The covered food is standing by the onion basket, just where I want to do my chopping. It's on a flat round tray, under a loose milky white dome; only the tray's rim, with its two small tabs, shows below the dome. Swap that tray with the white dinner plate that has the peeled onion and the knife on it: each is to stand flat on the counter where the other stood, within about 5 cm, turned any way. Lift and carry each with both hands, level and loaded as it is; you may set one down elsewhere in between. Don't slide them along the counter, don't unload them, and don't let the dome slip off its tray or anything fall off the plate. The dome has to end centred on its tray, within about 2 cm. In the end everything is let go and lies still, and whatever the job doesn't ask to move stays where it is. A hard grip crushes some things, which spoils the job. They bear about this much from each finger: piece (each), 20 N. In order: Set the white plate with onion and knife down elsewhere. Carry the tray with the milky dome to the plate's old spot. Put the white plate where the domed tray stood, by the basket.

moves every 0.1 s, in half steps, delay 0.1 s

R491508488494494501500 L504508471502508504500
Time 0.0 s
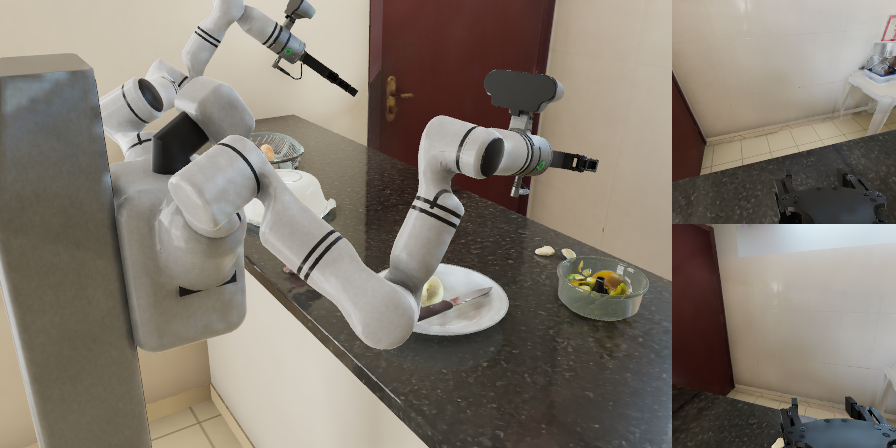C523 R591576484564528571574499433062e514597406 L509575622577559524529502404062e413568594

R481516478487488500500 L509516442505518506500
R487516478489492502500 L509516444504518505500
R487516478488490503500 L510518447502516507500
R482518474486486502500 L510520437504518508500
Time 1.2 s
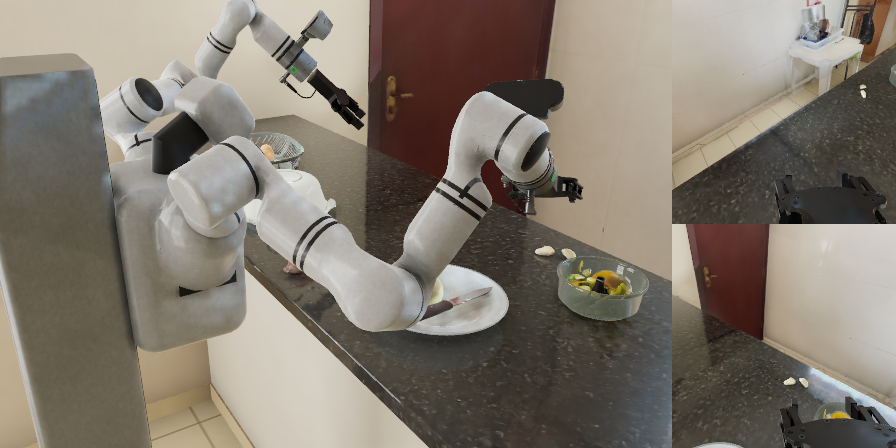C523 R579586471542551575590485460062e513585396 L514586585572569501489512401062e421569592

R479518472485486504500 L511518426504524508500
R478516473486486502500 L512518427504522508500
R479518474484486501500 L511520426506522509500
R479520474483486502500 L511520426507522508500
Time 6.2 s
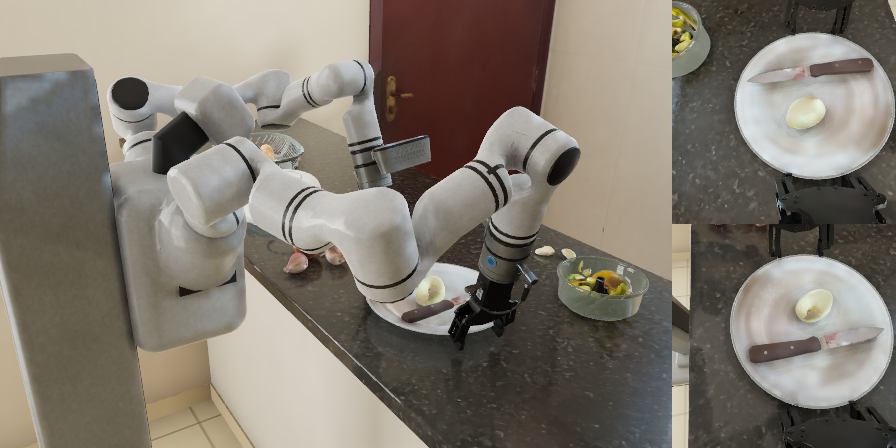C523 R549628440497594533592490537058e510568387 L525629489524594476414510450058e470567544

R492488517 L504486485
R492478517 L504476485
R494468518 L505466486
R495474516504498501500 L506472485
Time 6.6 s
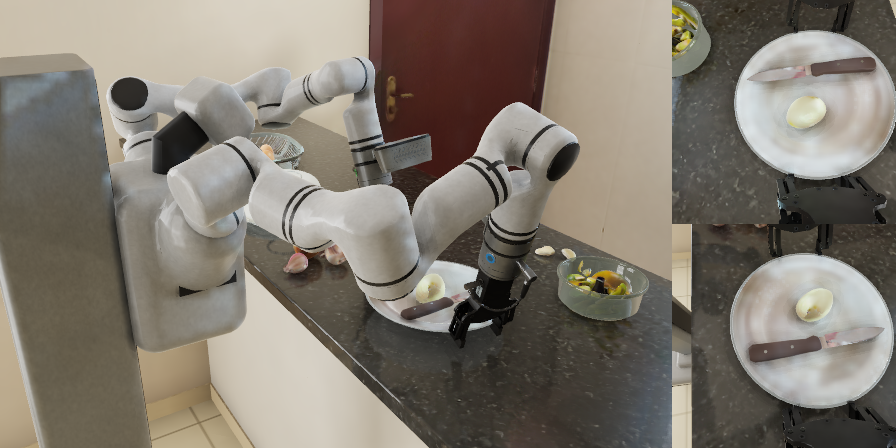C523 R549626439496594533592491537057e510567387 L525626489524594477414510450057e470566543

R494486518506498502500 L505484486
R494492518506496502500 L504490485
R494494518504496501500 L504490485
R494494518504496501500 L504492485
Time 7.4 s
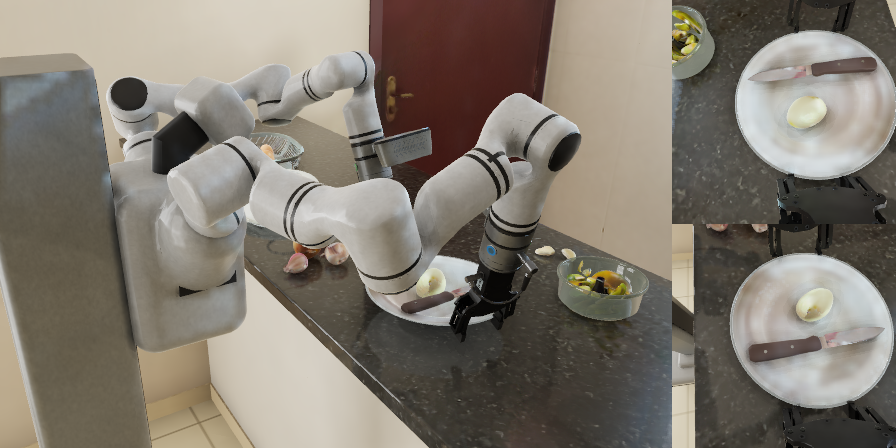C523 R549625440496594533592491537057e510566387 L526625489524594477414510450057e470565543

R492494517 L505492484
R494494515 L504492485
R494494515 L504492485
R494494515 L504492485
R494494515 L504492485
R495466526 L502464497
R494436538506498499500 L501436508
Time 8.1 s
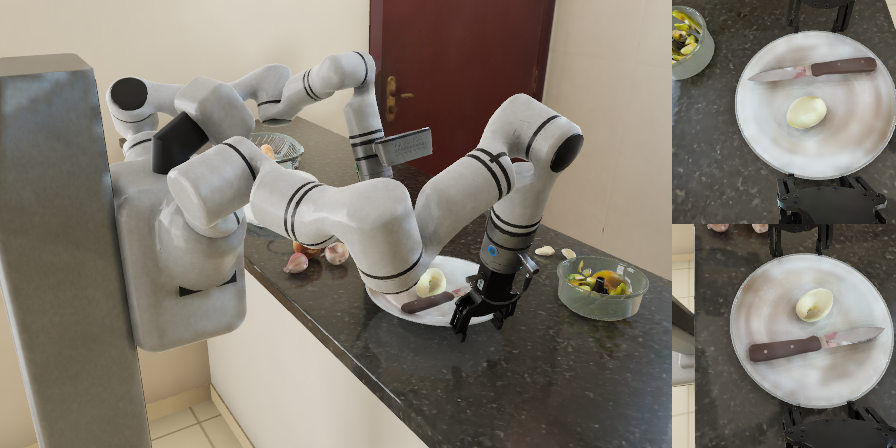C523 R549624440495594533592492537057e511566388 L525624490524594477414510450056e470564544

R494440561507496498500 L500440533
R494460575507494500500 L497458548
R492472587507494500500 L495470556494500498500
R493472590507494500500 L496474559494498498500
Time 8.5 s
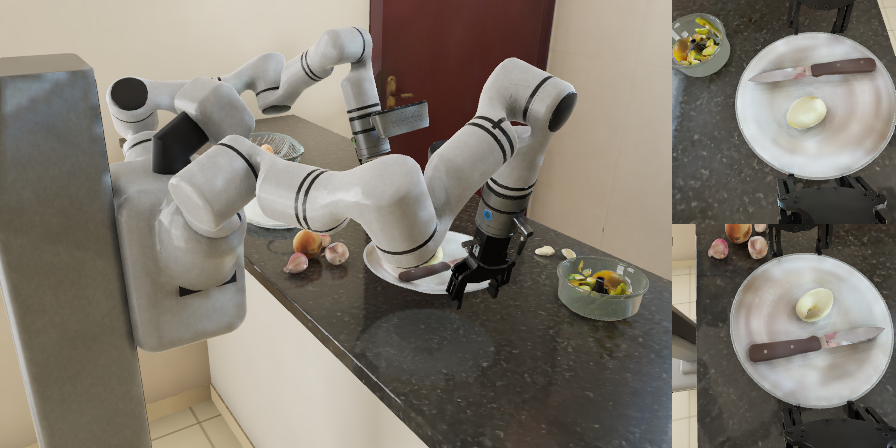C523 R548615451495594533593492537057e516561394 L525615500525594476414510450056e468560550

R493474590507494500500 L496476559
R494474588508494499500 L496474559
R494474588507494498500 L496474559495500496500
R494474588506494499500 L496476559495500496500
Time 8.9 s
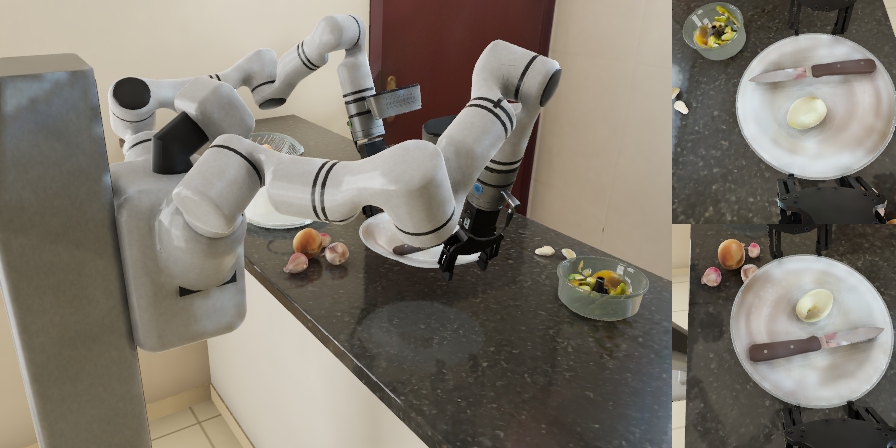C523 R547612465494594534592492538057e522560403 L523611514525594476415510449056e464560559

R493478590507494500500 L496482559495500496500
R493484590507494500500 L494486561494498498500
R492488591508494499500 L494490561494498498500
R492490591508496499500 L496492562
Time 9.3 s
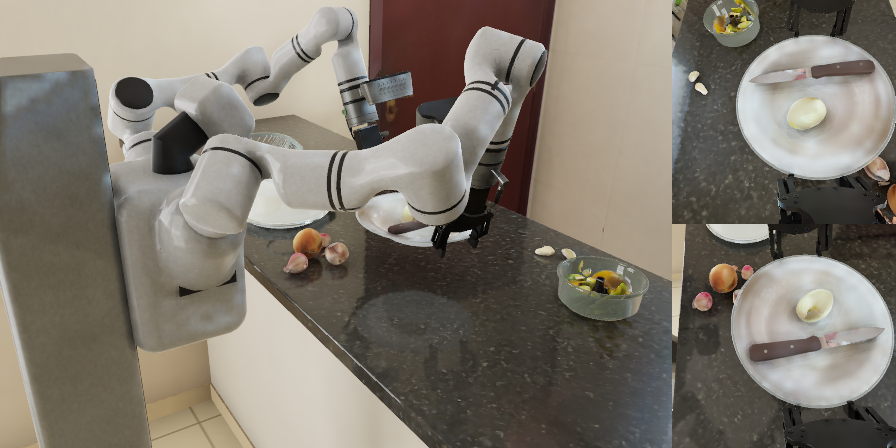C523 R547610480494593535592492539057e526559414 L522610529527593475415510448056e460560567

R492492591507496500500 L496494562
R492492591507494500500 L494494561494498498500
R492496591507494500500 L493498560494498498500
R490498590507496500500 L493502562
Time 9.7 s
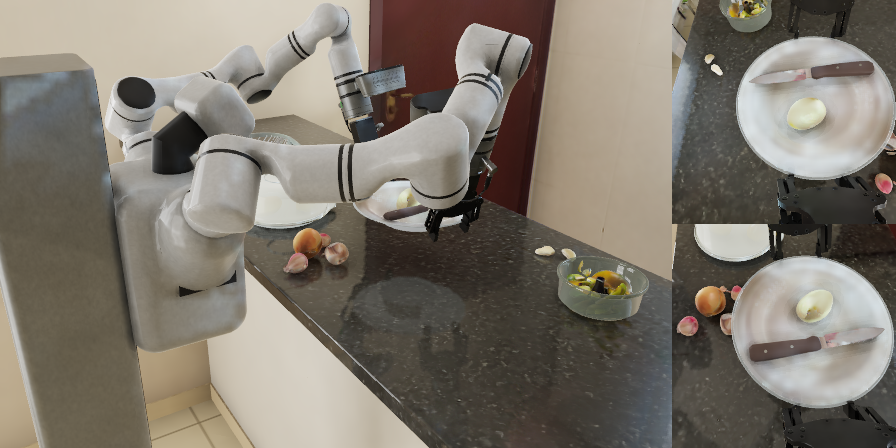C523 R546610493493593536591491540057e528559423 L521610541528593475416511447056e456560572

R491514586507496500500 L495516556
R492526581507496500500 L494530551496498499500
R490540570506496502500 L496544542
R492542561506496502500 L498546533
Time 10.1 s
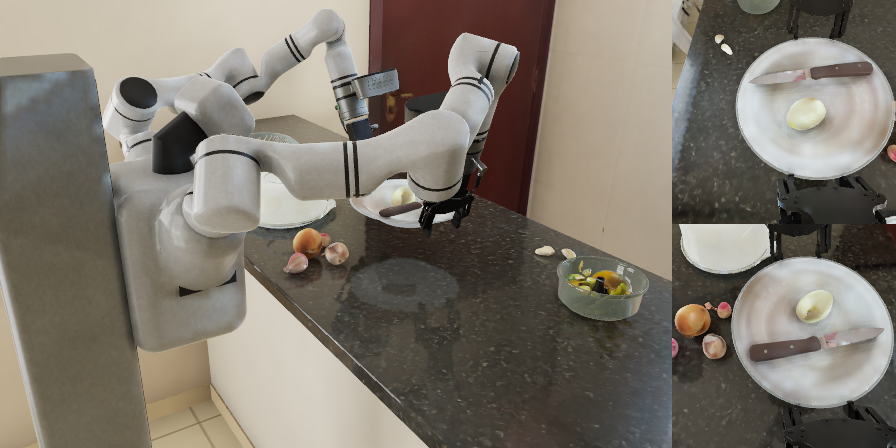C523 R546616508492593537591491542057e529561434 L520616556528592474417510446056e451563577

R493528542 L499532514
R494524525 L501530498
R494528518 L502532491
R494530515 L500534490
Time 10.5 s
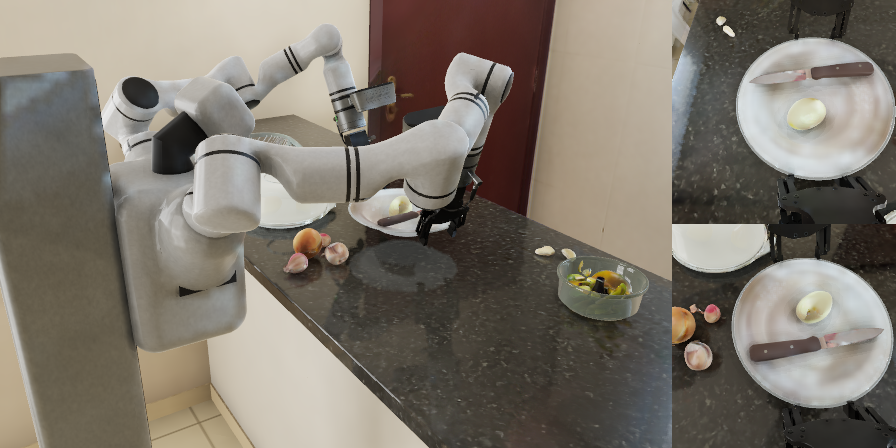C523 R545622511492592537590491542057e529565437 L520622559528592474417510445056e449567579

R494524515 L501528488
R494514515 L501518488
R495510514 L501512488
R495508514 L504512488
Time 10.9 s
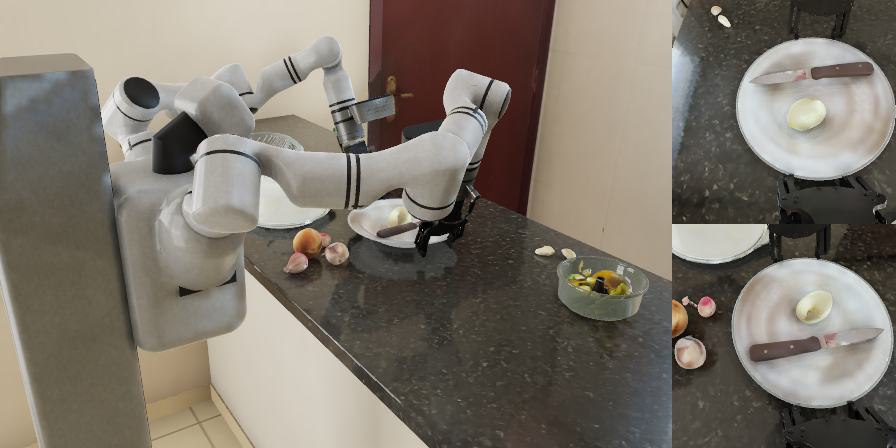C523 R545628512491592537590492542056e529568436 L519627559528592474417510445056e448570579

R497504508 L500506493
R500498503 L497500498
R504494498 L493496502
R505494496 L494496505
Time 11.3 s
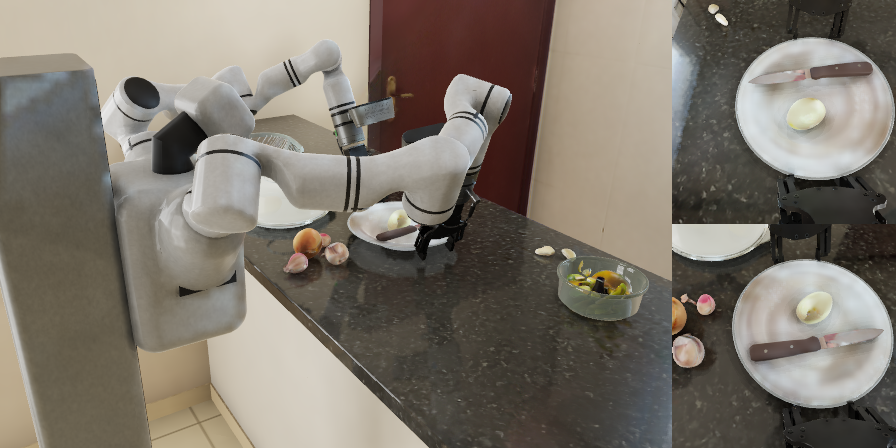C523 R545628512491592538590491543056e529569436 L519628559528592473416510446056e447571580

R504498498 L495498504
R504500498 L496500502
hold
hold
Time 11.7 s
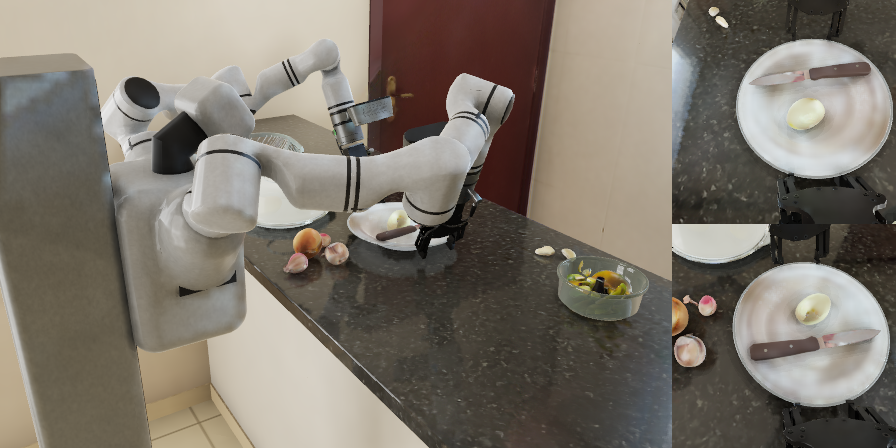C523 R545628512490592539590491543056e529569435 L519628560529592473416510446056e447571580

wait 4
R506498492500502497506 L494498508498500499506
R509496484500502497506 L491496516498500499506
R507476488500500500505 L492478514
R501460496 L497460508
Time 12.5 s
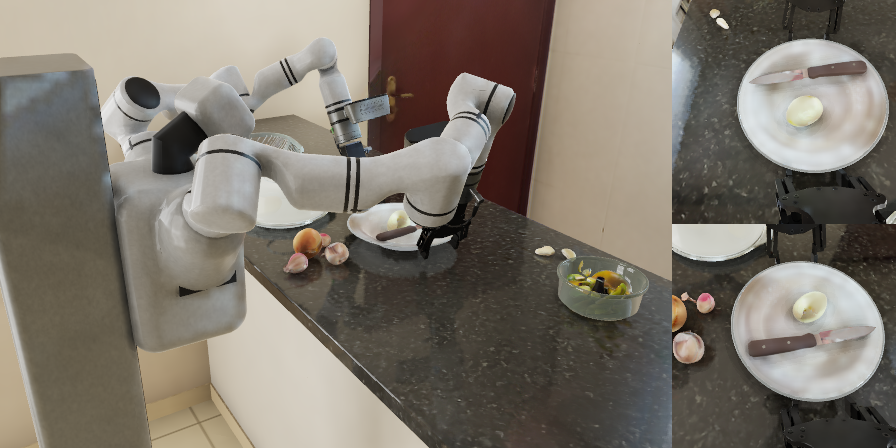C523 R547627510492592539590490542061e529568434 L518627561529591472416510446061e446571581

R487436508 L488436509502500501500
R473424512497500500500 L475424516
R460430520496498499500 L465430526503500502500
R454444525494498498500 L457444530505500504500
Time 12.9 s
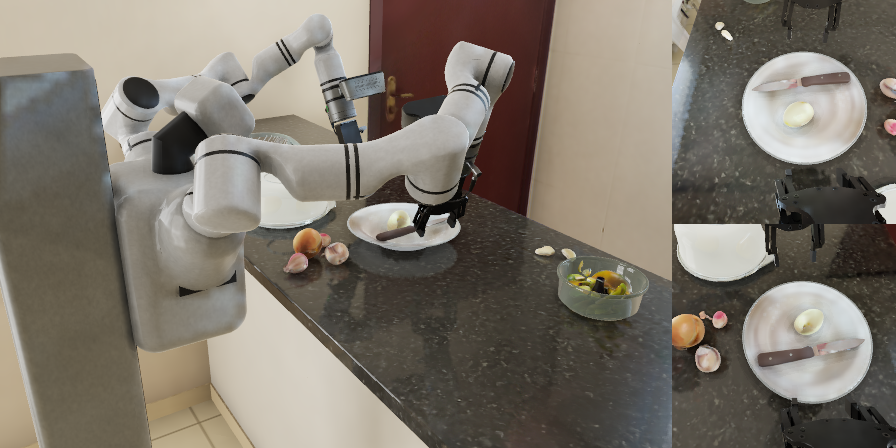C523 R543615511491592538591492542062e529562437 L514615563528592472416509447061e445564582

R448456526494496498500 L450454533504500505500
R448458526496496499500 L450458533504502505500
R441474528496498499500 L445472536504500505500
R436486529494498498500 L442484537505500504500
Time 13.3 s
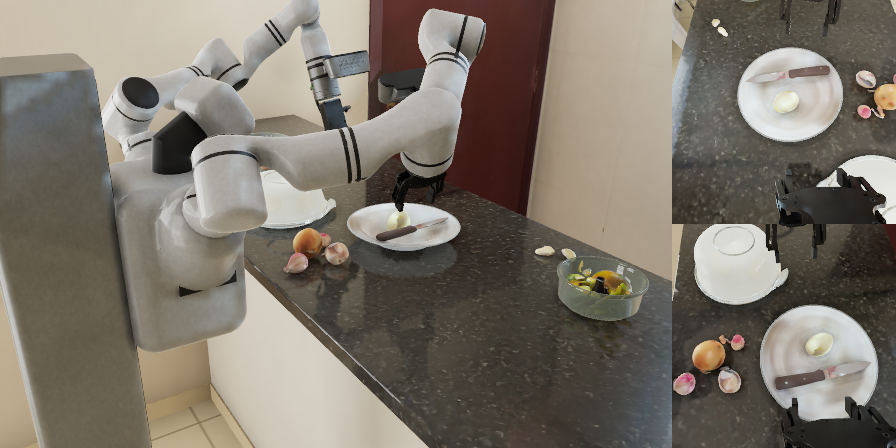C523 R532605517491593535591493541062e527555444 L503605570524593473415507448061e440557585

R432498531491496498500 L436496542505500506500e448482526
R433500532493496500500 L435500544505502506500e445480524
R433502532493496500500 L438498546505500504500
R434502531493496500500 L436502542504500505500
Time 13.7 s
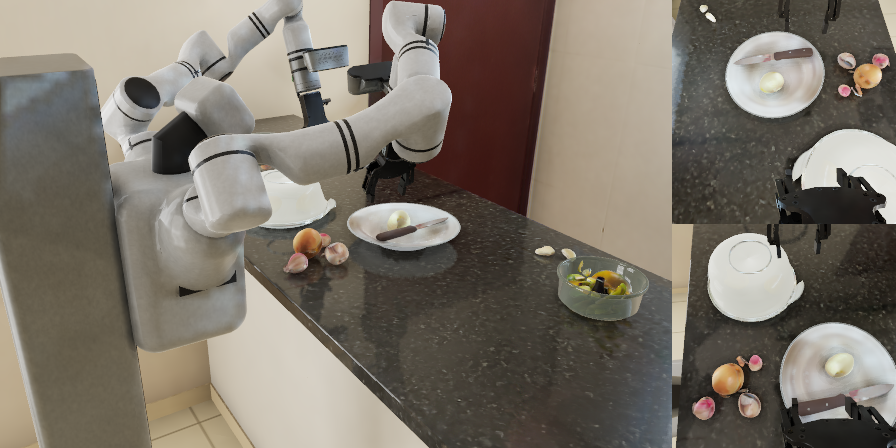C523 R519605523491595531591495542062e525553452 L490605577520595476413506450061e431554589

R432502531494496498500 L434504541504500505500
R436504529494498498500 L436504539505500506500e446482512
R434504531493498500500 L434504541505500506500e444476508
R434504531493498500500 L435500544504500505500
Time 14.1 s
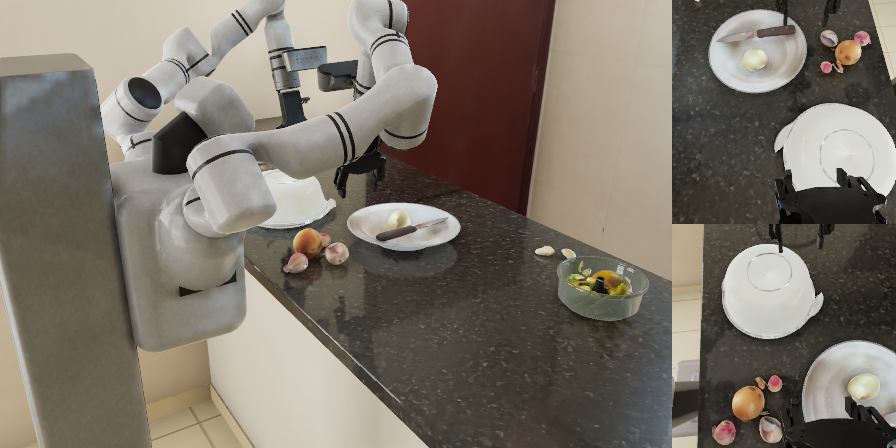C523 R508605529491596527590497543062e521551460 L479605583517596477412504452061e423552591

R434502531493496500500 L436502542504500505500
R438506529494496498500 L438504539504498505500
R446508525494498498500 L445506534504498505500e456478499
R458508519 L458506526504500505500e465476496
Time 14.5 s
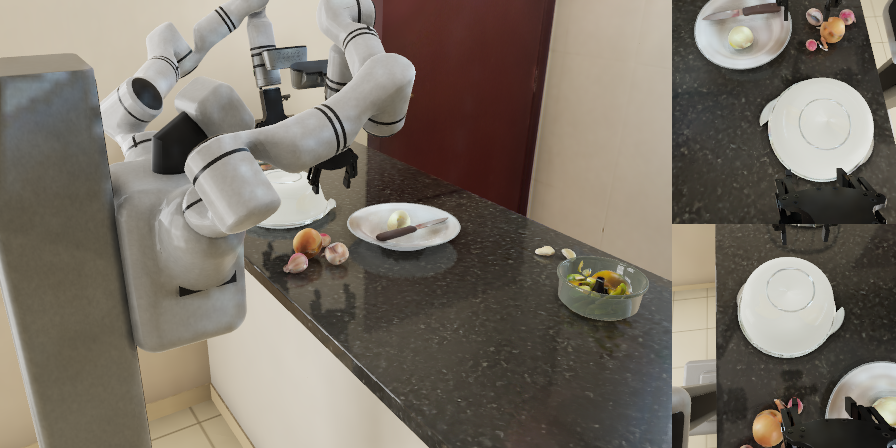C523 R496606535490597523590499544062e515549470 L467606590514597479412502453061e414550592

R468508516496500499500 L468506523
R473510512 L474508518503500502500
R474510511 L475510516
R480508510 L479508514
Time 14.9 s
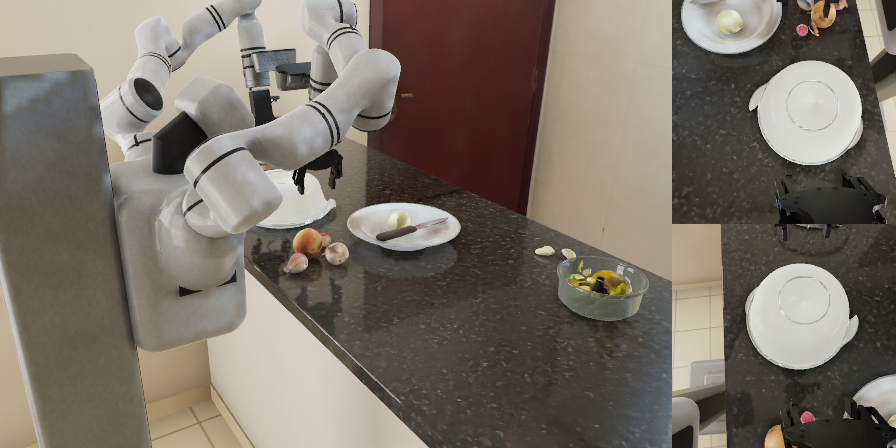C523 R489608538490597521590500543062e511549475 L460607595511597481411501454061e408547592

R484508508497498498500 L482508511e484482495
R486506505 L486506509500498503500e486480495
R486506505 L486502512
R488506506 L490502510
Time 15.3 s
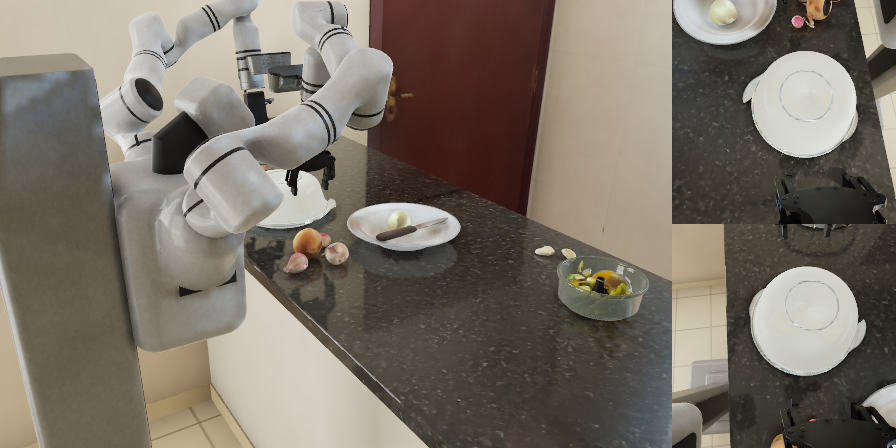C523 R486609540491598520590500544062e508549478 L457608596510598481411500454061e405546591

R488506506497500500500 L487506510502500501500
R492504504 L491504508
R496502499 L496502505
Le498490496
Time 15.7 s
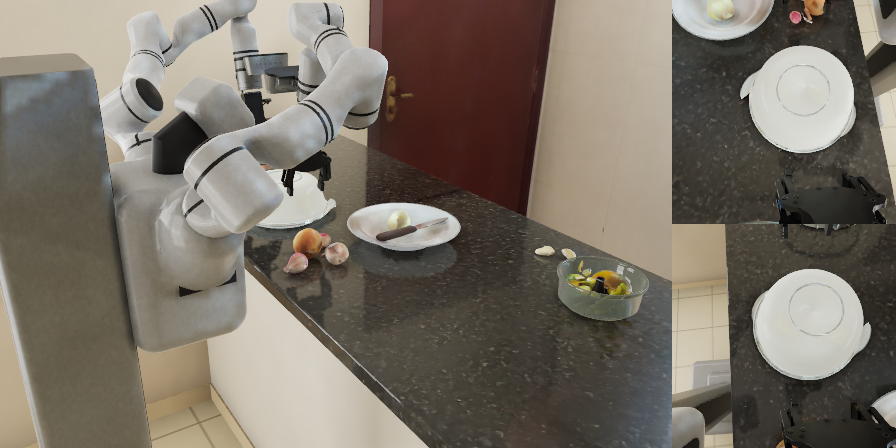C523 R484609541490598519590500544062e507549479 L455609597510598481411500454061e404545591

Le498490496
hold
hold
hold
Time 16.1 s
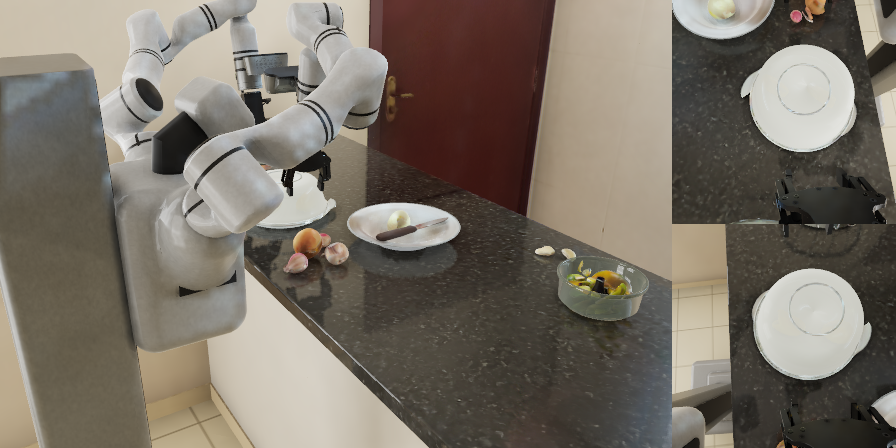C523 R484609541490598519590500544062e507549479 L455609598510598482411500454061e404544591

hold
hold
hold
hold
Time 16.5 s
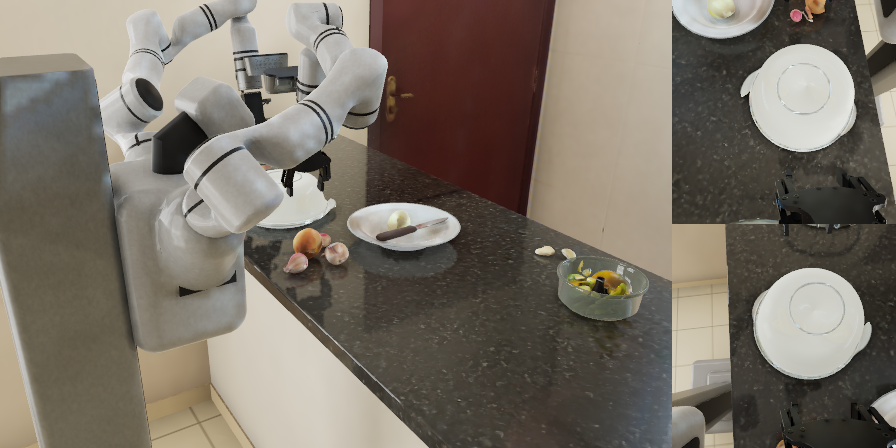C523 R484609540491598519590500544062e507549479 L455609598510598482411500454061e403545591

R496530505500502500500 L502528497
R494560508 L506558492500502500500
R496550505 L502550491
R496546505500502500500 L503548492499502502500
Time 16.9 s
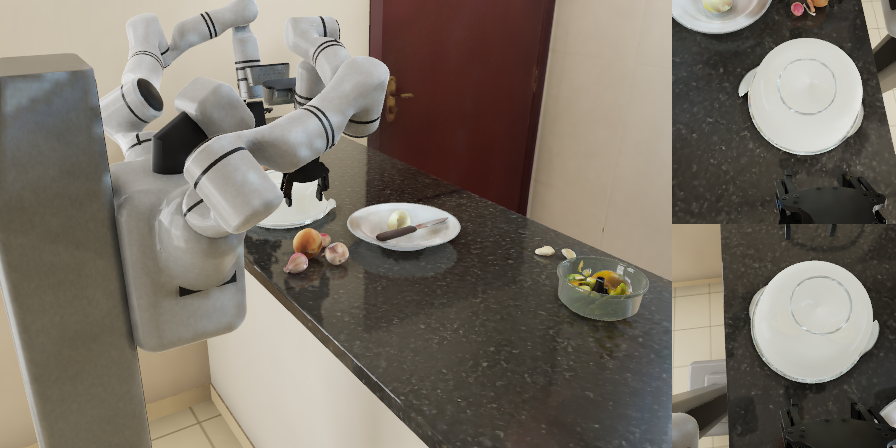C523 R483616541491598518590500544062e508553479 L456615597510598482411501455061e402547591

R496558509500504500500 L505560494
R496564505 L500564493499502502500
R496554505 L499556494
R498532503 L500534497
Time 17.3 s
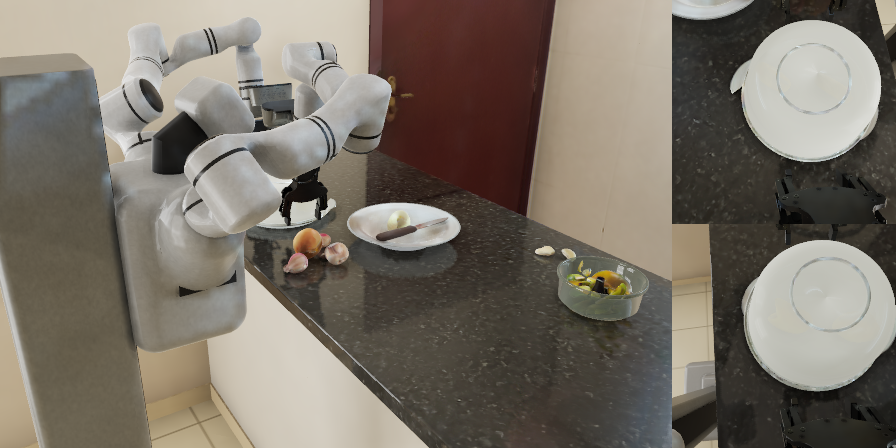C523 R482627542492598518591500542062e508559480 L457626596510598482410501456061e401552592

R497518508 L500520493
R496512512 L503516490
R494510518 L506512482
R490504523 L508506479
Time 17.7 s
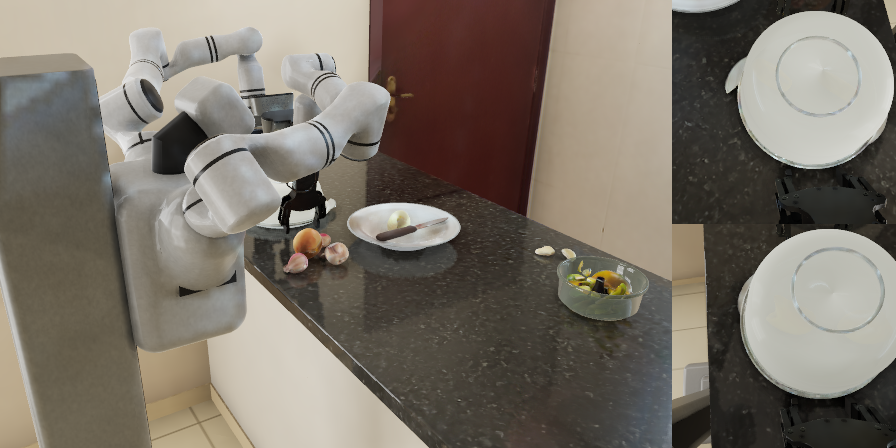C523 R481631544491598518591500542062e508562481 L458630594510598482410500456061e401554593

R494500518 L506502485
R495498514 L507500488
R495496514 L507500488
R493496512504502501486 L507500488497502498486
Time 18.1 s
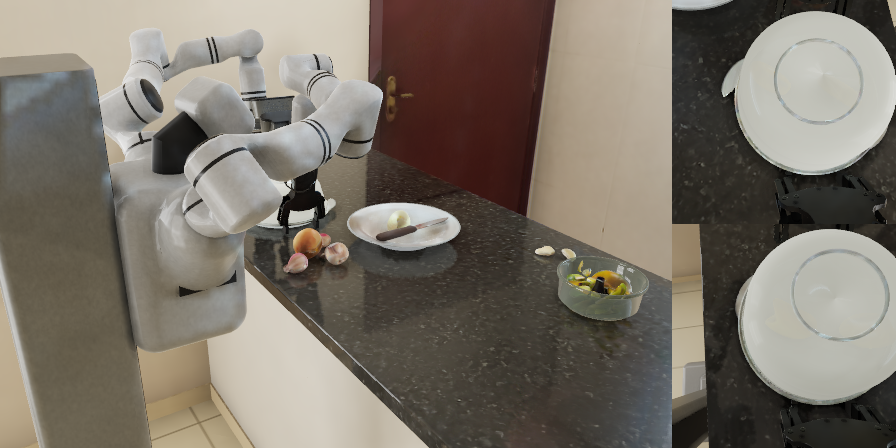C523 R481632545492598516591500542062e505561483 L458631593508598483411500455062e401554593

R493496512506502502486 L508500486497502498486
R495492514506500502491 L508494486497502498490
R494486515505500504500 L508490483
R492476517 L508480483
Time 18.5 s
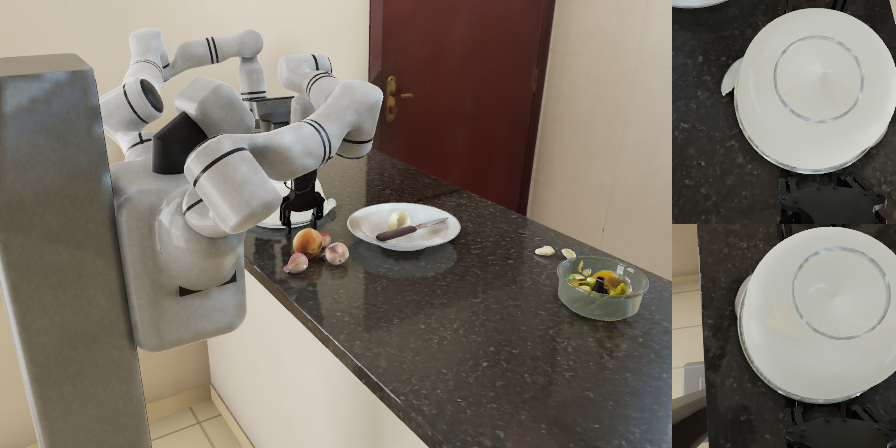C523 R481631545493598516591500541051e505561483 L458630593508598484411500455050e401553593

R494468515 L508472483
R495476516506500502500 L510478483
R495486516506500502500 L510488483
R494492515506500502500 L510494483494502498500
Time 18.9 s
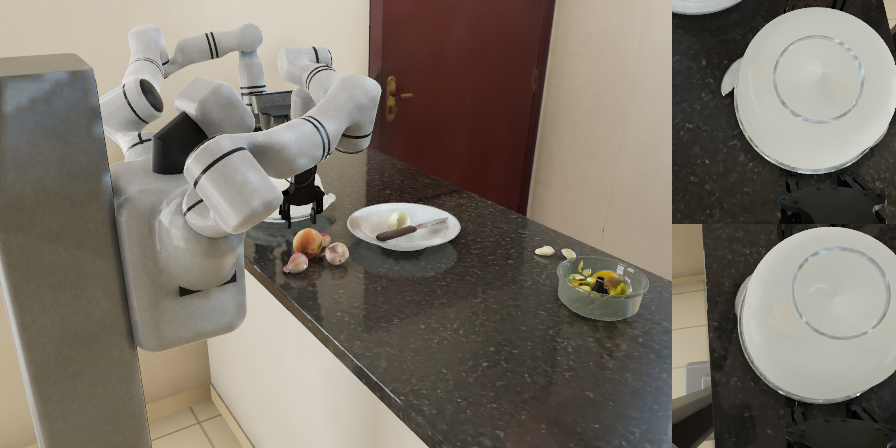C523 R481628545492598516591500541051e505559483 L458628593508598484411500455050e402552593

R494492515506500502500 L509494484494502498500
R494492515506500502500 L510496483495502496500
R494492515506500502500 L509498482
R494492515505500504500 L508498483
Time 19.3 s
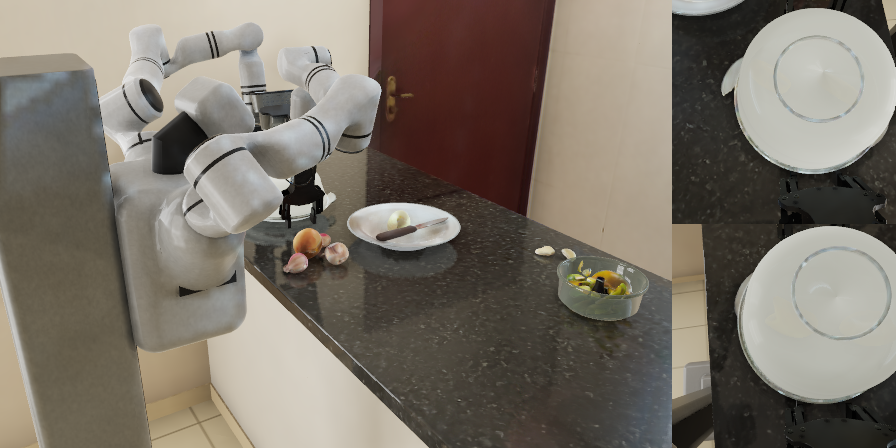C523 R481628545493598516591500541050e505559483 L458627593508598484411500455049e402552593

R494492515505500504500 L509496484495502496500
R494492515506500502500 L509496484
R494492515506500502500 L509496484
R494492515506500502500 L509496484
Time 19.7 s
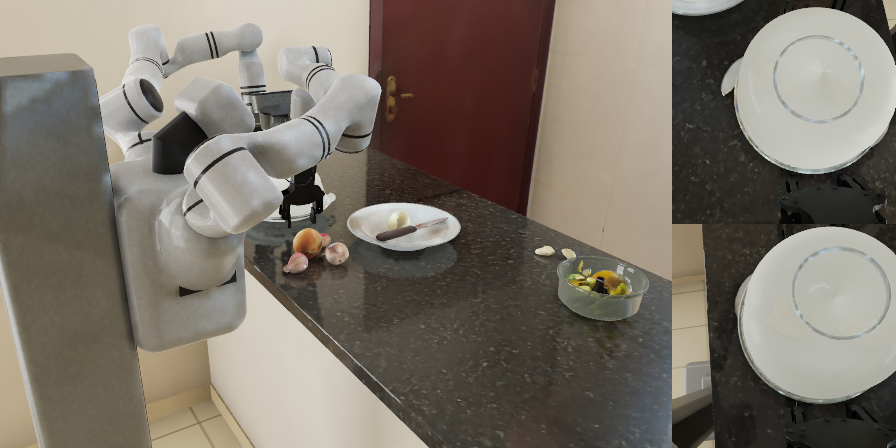C523 R481628545493598516591500541050e505559483 L458627593508598484410500455049e402552593

R494494515506500502500 L509496484
R494494515506500502500 L509496484
R494494515505500504500 L508496483
R494494515505500504500 L508496483
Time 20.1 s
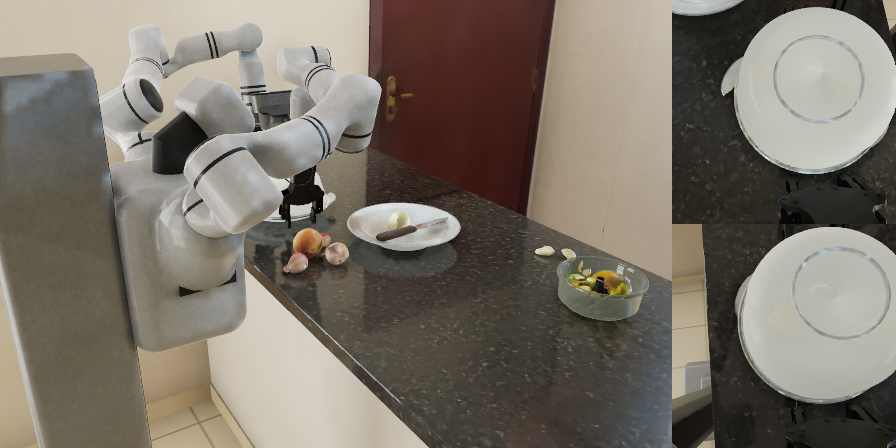C523 R481628545493598516591500541050e505559483 L458627593508598484410500455049e402552593

R494492515505500504500 L509496484
R494492515506500502500 L509496484
R494492515506500502500 L508496483
R494494515506500502500 L508496483
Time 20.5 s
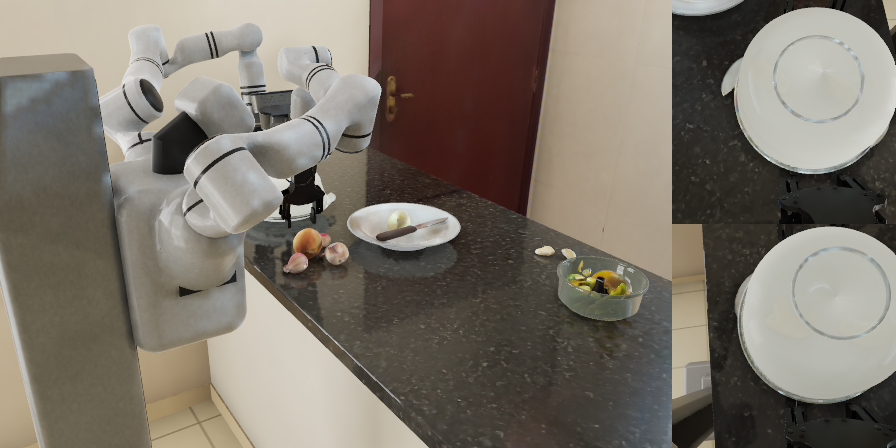C523 R481628545493598516591500541050e505559483 L458627593508598484410500455049e401552592

R494494515506500502500 L509496484
R494494515505500504500 L509496484
R495494516505500504500 L509496484
R494492515506500502500 L509496484
